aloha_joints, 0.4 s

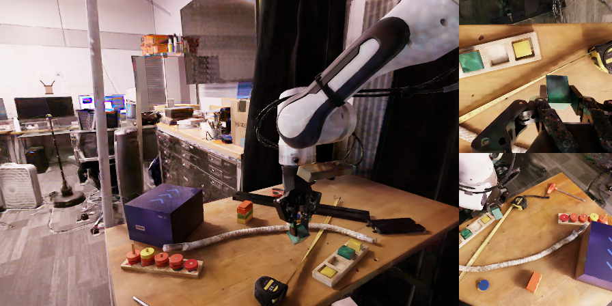R joints 32 -4 -39 -139 1 128 7, 444 -44 116, -12 7 -99, 27 96 4, 29. Camera 136 475 469, 71 -66 -25, -69 -73 -2
[0.552, -0.064, -0.675, -2.423, 0.019, 2.237, 0.128, 0.35]

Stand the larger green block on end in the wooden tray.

[0.441, 0.250, -0.730, -2.186, 0.083, 1.805, -0.354, 0.17]
